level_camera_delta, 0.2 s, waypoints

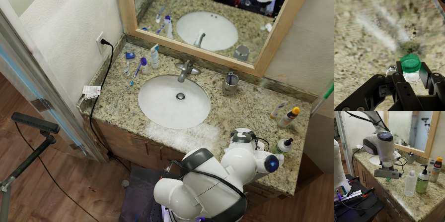R 336 1339 425, -18 91 38, -92 -1 -40, 31. Camera 1371, 0 89 45, 100 0 0

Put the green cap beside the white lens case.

R501512500501500500469
